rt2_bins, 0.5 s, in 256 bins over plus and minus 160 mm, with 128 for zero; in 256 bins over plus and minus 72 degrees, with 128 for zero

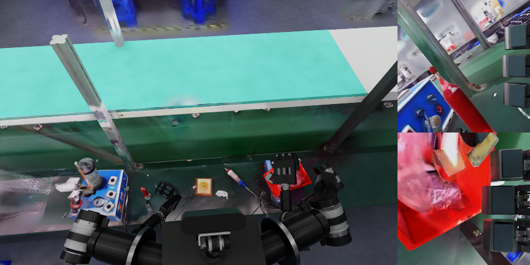R 367 -452 170, 14 -51 -85, -59 64 -49, 13, tips -108 -72 125, -94 -92 117, -67 -105 118, -44 -123 113. L 293 270 89, 63 78 -1, 78 -63 0, 56, tips -111 61 134, -117 124 136, -93 143 134, -69 162 127. Camera -154 39 1380, 55 -3 -84, -8 -100 -1

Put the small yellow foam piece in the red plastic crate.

0 98 111 102 128 138 125 228 128 128 128 128 128 128 128 128 128 128 128 128 128 128 128 128 128 128 133 128 128 128 128 128 128 128 128 128 128 128 128
